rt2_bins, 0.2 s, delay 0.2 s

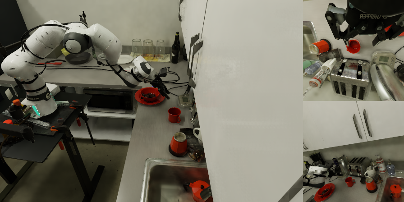R 773 247 173, 68 -8 -73, -7 98 -18, 88. Camera 807 -783 891, -12 79 -60, 99 15 0

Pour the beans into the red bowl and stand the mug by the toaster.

0 128 128 128 128 128 128 1
